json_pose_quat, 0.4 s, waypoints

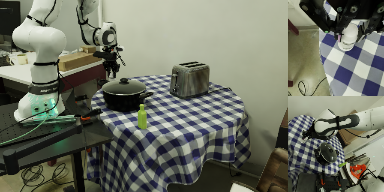R 467 305 88, 0 1 -100, 38 -93 -1, 38. Camera -207 -1185 609, 49 79 -38, 85 -53 0
{"arm": {"position": [0.467, 0.305, 0.088], "rotation": [0.005, -0.981, -0.193, 0.000], "gripper": 0.038}}

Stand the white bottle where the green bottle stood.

{"arm": {"position": [0.485, 0.343, 0.051], "rotation": [0.001, -0.982, -0.189, 0.002], "gripper": 0.000}}
